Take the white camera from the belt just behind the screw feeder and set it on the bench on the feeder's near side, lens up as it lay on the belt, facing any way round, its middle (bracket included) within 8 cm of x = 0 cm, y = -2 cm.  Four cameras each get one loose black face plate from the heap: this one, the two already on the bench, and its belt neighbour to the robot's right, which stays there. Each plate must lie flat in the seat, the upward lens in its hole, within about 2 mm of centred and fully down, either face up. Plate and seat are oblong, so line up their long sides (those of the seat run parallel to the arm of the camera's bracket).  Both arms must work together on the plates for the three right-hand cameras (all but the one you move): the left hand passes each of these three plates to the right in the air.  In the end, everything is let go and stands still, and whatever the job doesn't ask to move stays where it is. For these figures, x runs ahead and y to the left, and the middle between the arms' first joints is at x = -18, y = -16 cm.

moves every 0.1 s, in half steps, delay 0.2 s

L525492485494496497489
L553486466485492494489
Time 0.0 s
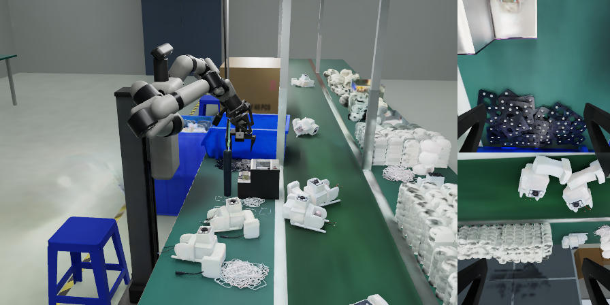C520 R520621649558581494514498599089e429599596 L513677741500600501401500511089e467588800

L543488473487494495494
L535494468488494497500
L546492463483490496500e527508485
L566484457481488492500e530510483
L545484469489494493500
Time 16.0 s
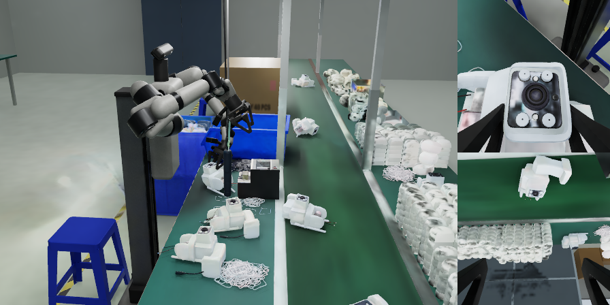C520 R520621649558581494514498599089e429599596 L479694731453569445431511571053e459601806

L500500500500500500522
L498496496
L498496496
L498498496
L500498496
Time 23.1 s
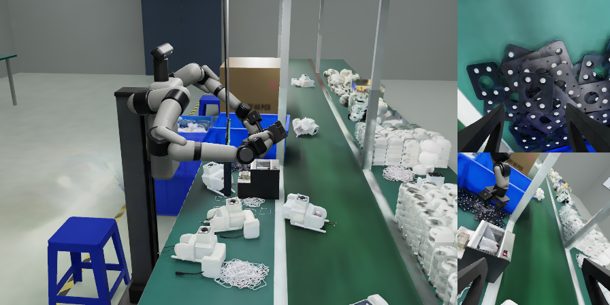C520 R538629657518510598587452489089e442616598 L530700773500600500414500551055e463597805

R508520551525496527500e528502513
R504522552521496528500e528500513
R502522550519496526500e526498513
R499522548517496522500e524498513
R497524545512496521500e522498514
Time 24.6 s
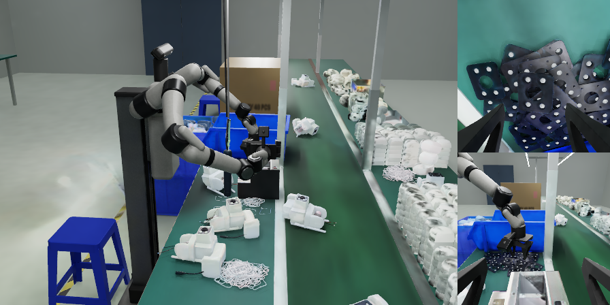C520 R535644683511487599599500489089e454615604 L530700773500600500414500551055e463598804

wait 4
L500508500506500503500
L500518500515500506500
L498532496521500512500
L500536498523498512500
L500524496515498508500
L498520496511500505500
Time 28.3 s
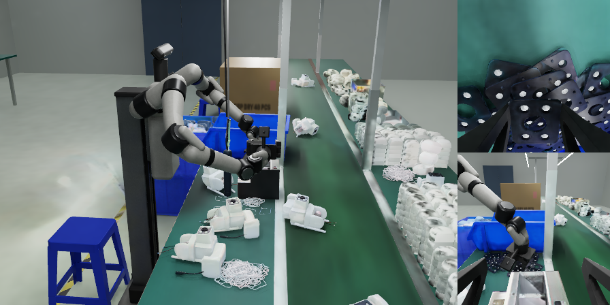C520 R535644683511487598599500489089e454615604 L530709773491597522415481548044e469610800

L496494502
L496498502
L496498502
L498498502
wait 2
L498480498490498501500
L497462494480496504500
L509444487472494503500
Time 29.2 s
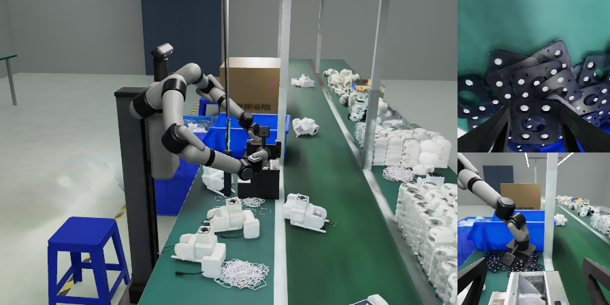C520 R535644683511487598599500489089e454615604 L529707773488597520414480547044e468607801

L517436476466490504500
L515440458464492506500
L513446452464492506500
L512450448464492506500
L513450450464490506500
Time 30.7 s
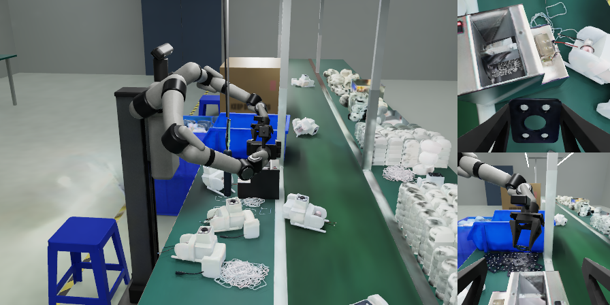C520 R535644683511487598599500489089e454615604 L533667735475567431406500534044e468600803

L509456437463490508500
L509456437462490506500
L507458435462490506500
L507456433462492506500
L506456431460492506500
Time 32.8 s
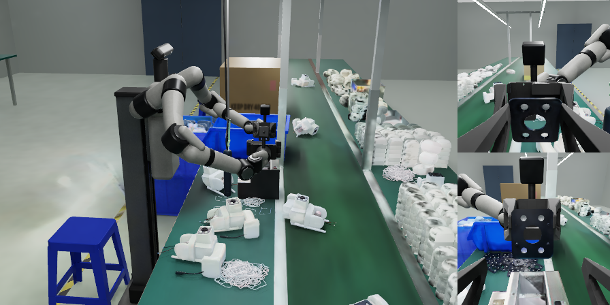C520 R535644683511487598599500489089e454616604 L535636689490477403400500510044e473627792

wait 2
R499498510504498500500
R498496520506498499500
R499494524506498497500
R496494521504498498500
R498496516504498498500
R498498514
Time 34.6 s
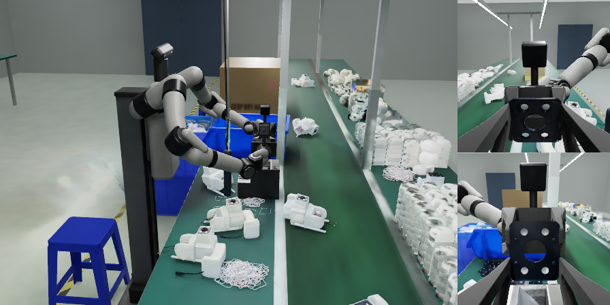C520 R536642689510482598599500490044e457618606 L536636689491477403400500509044e473628792

R498498502500498498504
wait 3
L500498500500500502516
L500500500500500502516
L502500500500500500510
R502500496
R502500496
R502500496
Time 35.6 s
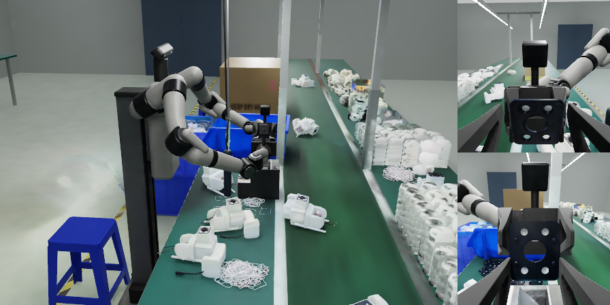C520 R535642690509482598600499491044e456617606 L536636689491477403400500509058e472626793

R500504484492502503500 L502506522510498501500
R499508474484504504500 L503514544522498502500
R502512464477504507500 L505524564530496503500
R504514461473504507500 L506530570534494502500
R503512470478504504500 L502526554526496501500
R505514471480504504500 L502530550526496501500
R505520471476502505500 L498538553530496501500
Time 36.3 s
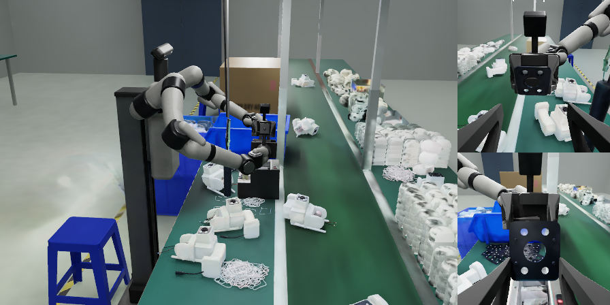C520 R536645683512499599599502488044e454610603 L537642702494499400400496506058e469615799

R505518473478502504500 L495534549528498501500
R511516469478504504500 L498536551528496501500
R510524467477506507500 L494542555530496501500
R509522469478506504500 L495536549526496501500
R510522467478506504500 L498534551528496501500
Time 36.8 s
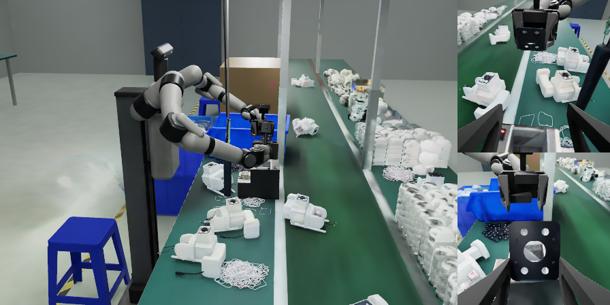C520 R537649677512516598599504487044e453604602 L536651714497522402400494502058e466605803

R512526464474504505500 L496538555530496501500
R512522466478504504500 L498534551526496501500
R512520466478506504500 L498534553526496501500
R510526463475506507500 L496538559532496502500
R510522465478504504500 L496532555528496501500
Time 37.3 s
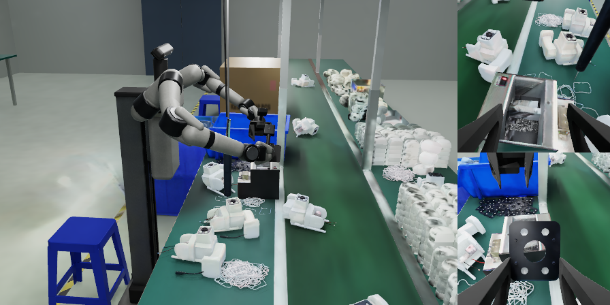C520 R539653671513534593599505484044e453599602 L535659726499543410400492497058e463597805

R512518464478504502500 L496528553526498499500
R510524465476504505500 L494536557530498501500
R509518469480504504500 L496532551527496503500
R511518469478504504500 L498528553526496501500
R510524467474504505500 L495532561530496501500
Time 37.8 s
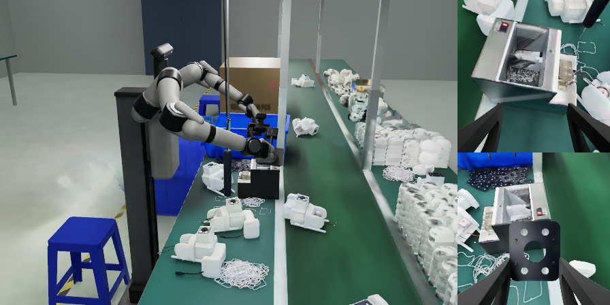C520 R541658663514551585598505481044e454596602 L534668740500564423401491492058e461592806

R511518469480506504500 L496528553526496501500
R511518475480504504500 L496526553526496501500
R511524469476504505500 L494530559530498501500
R509518473480504504500 L494526555526498501500
R511516473480504504500 L494524553526496501500
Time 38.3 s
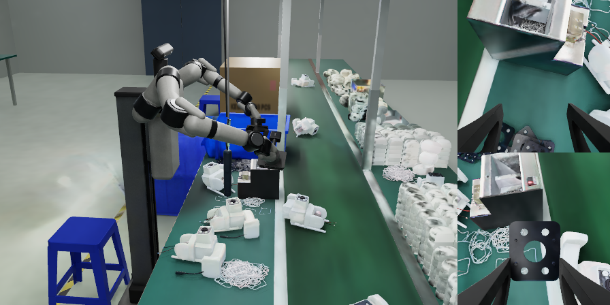C520 R542663655513567573597506477044e455593603 L533676753501581441401492487058e459589806

R513522468474504505500 L495530561530496501500
R511518475478502504500 L496526555526498499500
R513516476480502504500 L496526553526496499500
R515522472476504505500 L493534563532496502500
R510520479480504504500 L493528549527498503500
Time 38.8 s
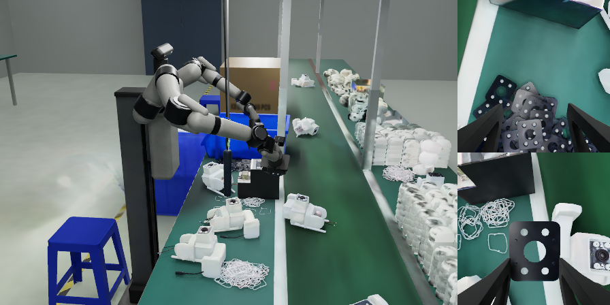C520 R545668649512580559596505474044e458591605 L532683767502592461402495483058e459588806

R515518486480502504500 L494530539524498501500
R520520484478502504500 L492538537524498501500
R519518486480502504500 L491538531522498502500
R515514494484502504500 L496536515518498502500
R514512496488502503500 L499534506516498502500
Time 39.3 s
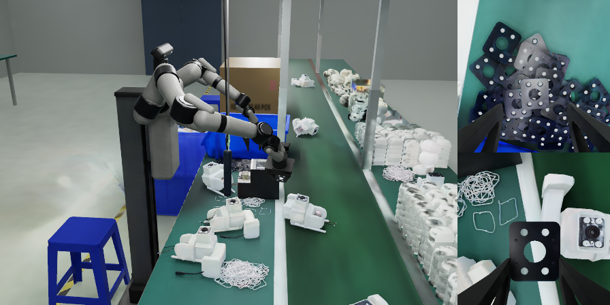C520 R549673644510589544596504471044e462592608 L531691779501599484402498479058e460590806

R512510499490500501500 L498532498512500501500
R510510497490500501500 L496526498508500501500
R508510495492502503500 L496520500508500501500
R506504495 L498512502
R504504498 L496512500
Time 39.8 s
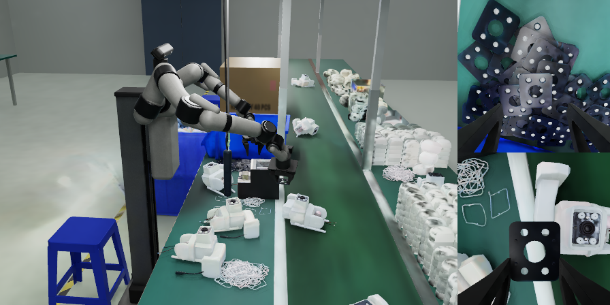C520 R552675644509593536595503470044e466592610 L531697780501600495403499477058e462595805

R506504495494500501500 L496514502504498502500
R506504495494500501500 L496516502506498501500
R504504498494500501500 L496516498
R504506498 L498516500504500502500
R504506496 L498512504
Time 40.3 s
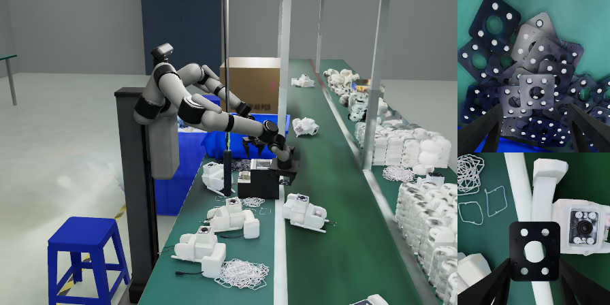C520 R553676644508594534595503470044e468593611 L530699780500600497403499477058e463598805

R502504496 L496508500
R500502496 L494504501
R500502496 L496504502
R500502496 L496504502
R500502496
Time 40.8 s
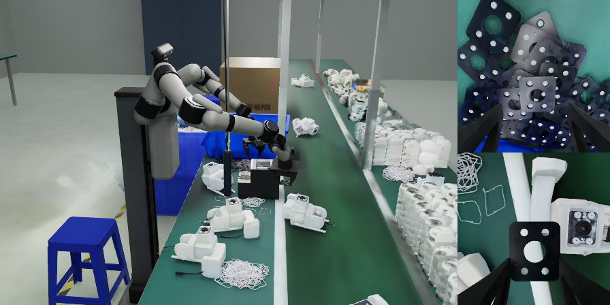C520 R553676644508594533595502470044e468593612 L531701780500600499403500476058e463599804

hold
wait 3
R516512498500502500500 L500510502
R534524498500504500500 L502522500
R547532505500504498500 L502532496
R545534511 L503530492496500502500
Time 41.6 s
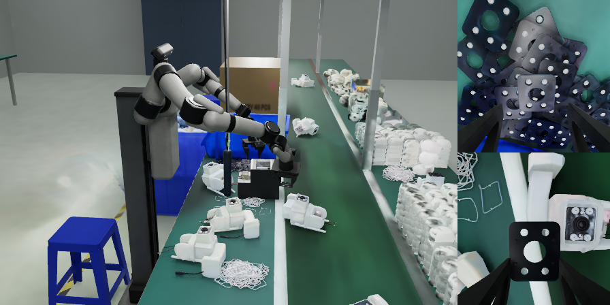C520 R556678641509595531594502467044e470595614 L530703782499600500403499476058e464600804

R538530514504500498500 L505524493
R523514512 L507512493
R519512508 L507508493
R523512504 L508508495
R521512506502502498500 L508510495
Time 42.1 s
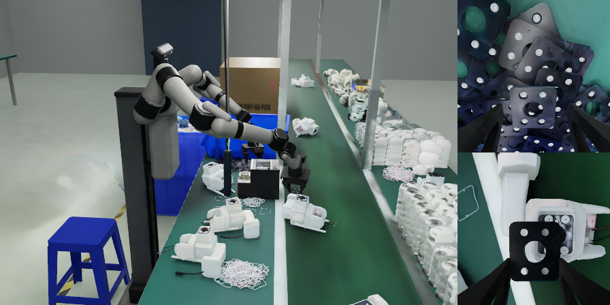C520 R564684642510595531594501466044e477601619 L529709781497600499403497476058e465605803

R517512510 L507508493
R517508506 L508504495
R512504503 L510502497
R509504505 L510500497
R509504507 L510500495
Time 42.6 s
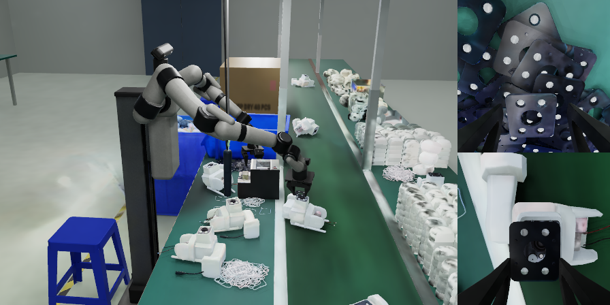C520 R568687642511595530594500465044e480603623 L529711781497600499403496476058e465607803

R511506505 L510502495
R511504505 L510502495
R509504505 L510500495
R505502506 L510498495
R502500504 L510498497
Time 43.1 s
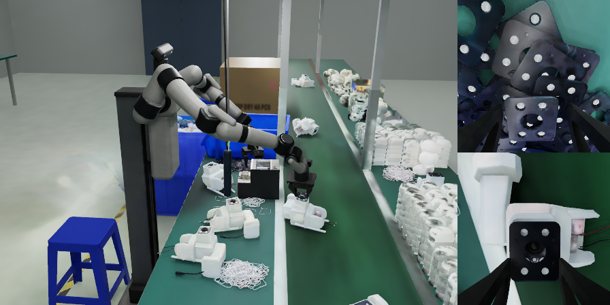C520 R570688642511595530594500465044e481605625 L529713781496600499403496476058e465607803

R502498504 L510498497
L508498497
L504498498
hold
hold
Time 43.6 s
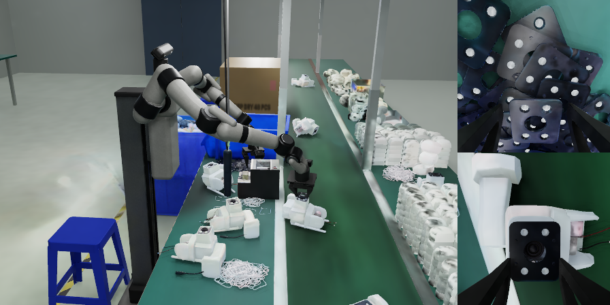C520 R570688642511594531594500465044e481605625 L530712781497600499403497476058e466608803

hold
R500500500500502500515 L500500500500500500481
R500500500500502500515 L500500500500500500481
R500500502500500500511 L500500500500500500491
hold
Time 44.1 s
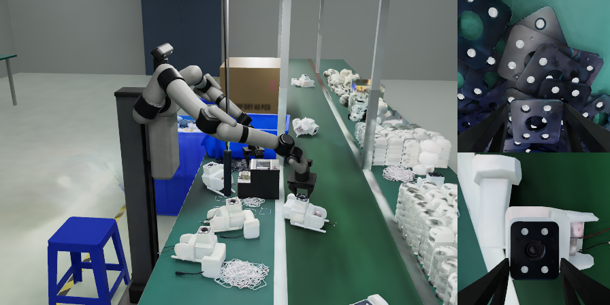C520 R570688642511594531594500465056e481605625 L530712781498600499403497476044e466608803

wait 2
L500500500500500500506
R500486498 L500484500
R500470498 L500470500
R500468500 L500468500
R501472494 L499474506
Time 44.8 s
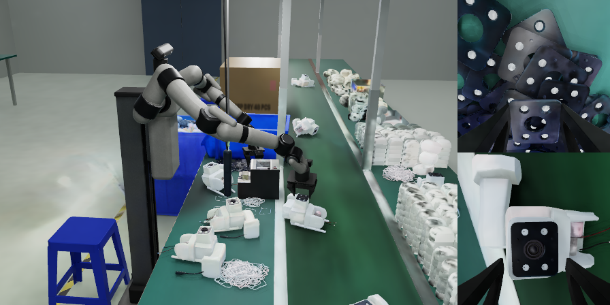C520 R570687643511594531594501465058e481605625 L530711779498600498403498477044e465607803

R497488494 L494488503
R494498497 L494494501
R494500499 L492498501
R496500496 L494498501
R496500496 L494498501
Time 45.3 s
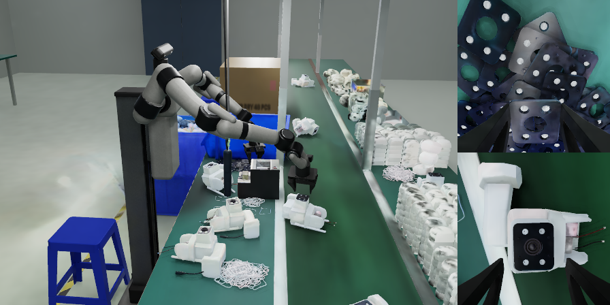C520 R571684643512594531594500465058e481603624 L531707780500600498403499477044e465604803

R496500496 L494498501
L494500501
hold
hold
hold
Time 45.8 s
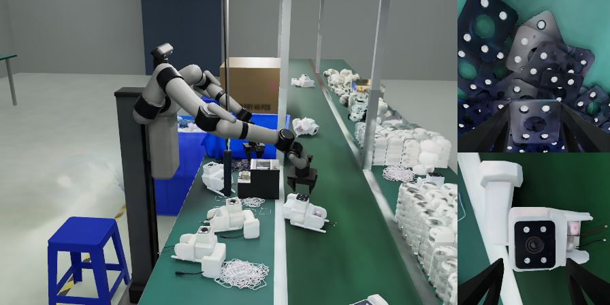C520 R570684643511594531594500465058e480602623 L531707780499600498403498476044e464603804

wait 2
R500488502508500497500 L502478496490502499500
R498474504516498496500 L501456490480502498500
R495466507521496494500 L508440481471504495500
R493462509525498491500 L515434468469504493500
R493474507519498494500 L511456473477504494500
R489484507518498496500 L510462465479504496500
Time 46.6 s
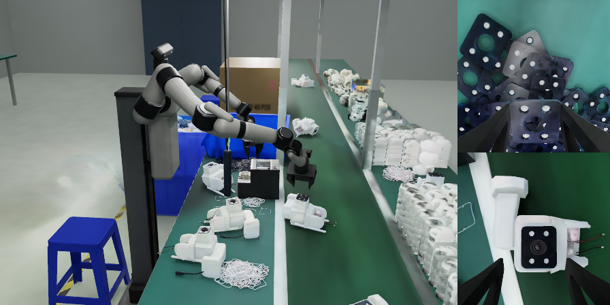C520 R569676645514589544594502467058e477601620 L530698775498598479403494479044e462597805

R484480518521498494500 L509460451473504497500
R486480520519496494500 L513460454475504495500
R486482516517498494500 L513460456475504495500
R484478520521498494500 L510456449471504495500
R486480520519498492500 L511462455475504497500
